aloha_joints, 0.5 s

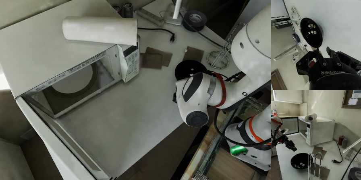R joints 4 6 9 -163 -98 133 100, 355 -48 89, 38 -63 -67, 5 74 -67, 40. Camera 277 420 864, 28 -35 -89, -79 -61 0
[0.070, 0.097, 0.158, -2.845, -1.718, 2.322, 1.743, 0.45]

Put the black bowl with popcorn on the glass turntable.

[0.051, 0.202, 0.093, -2.820, -1.875, 2.314, 1.850, 0.45]
